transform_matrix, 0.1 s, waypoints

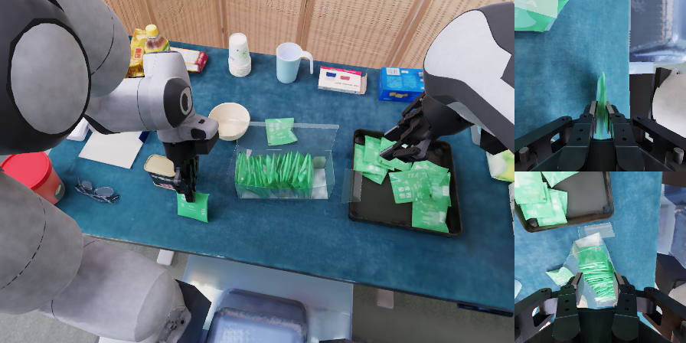R 380 -136 306, 1 34 -94, -100 5 0, 36. L 256 253 76, -50 -23 -84, -84 -10 53, 9. Camera -4 -3 810, 45 15 -88, 31 -95 0
right matrix: -0.045 -0.999 0.013 0.380 -0.940 0.047 0.338 -0.136 -0.339 0.003 -0.941 0.306; gripper: 0.036
left matrix: 0.208 -0.843 -0.496 0.256 -0.967 -0.101 -0.233 0.253 0.146 0.529 -0.836 0.076; gripper: 0.009

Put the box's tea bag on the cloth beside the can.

right matrix: -0.045 -0.999 0.015 0.380 -0.940 0.047 0.338 -0.136 -0.339 0.001 -0.941 0.306
left matrix: 0.207 -0.843 -0.497 0.255 -0.967 -0.100 -0.233 0.253 0.147 0.529 -0.836 0.077; gripper: 0.049
